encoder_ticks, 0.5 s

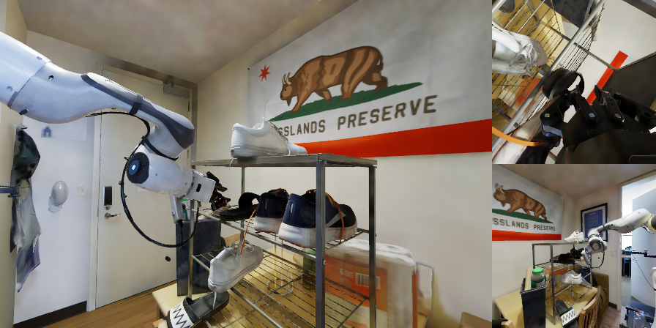R joints 20 -6 -12 -122 130 165 -78, 672 75 501, 90 33 -28, 4 58 82, 41. Camera 264 -516 594, 65 76 3, 76 -65 2
2276,1982,1906,660,3527,3931,1157,41

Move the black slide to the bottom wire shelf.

2275,2001,1913,691,3552,3956,1139,41
